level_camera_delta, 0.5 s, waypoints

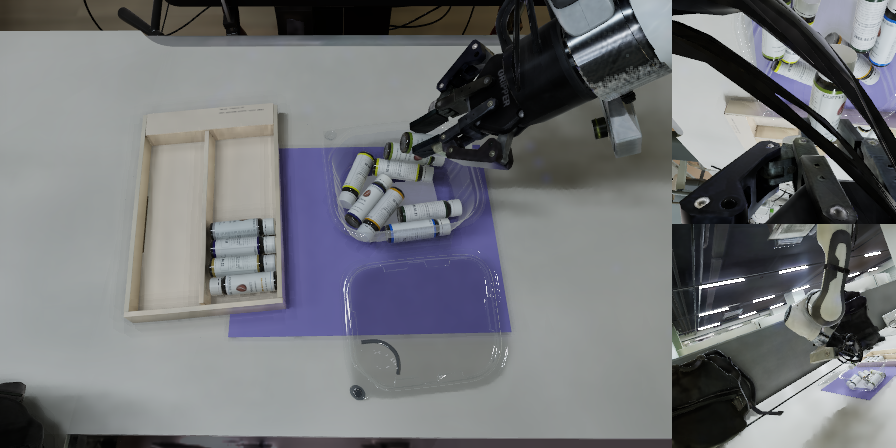R 92 424 311, -65 75 7, 3 11 -99, 21. Camera 553, -1 90 44, 100 1 0

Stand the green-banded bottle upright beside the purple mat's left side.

R496493511575418494480
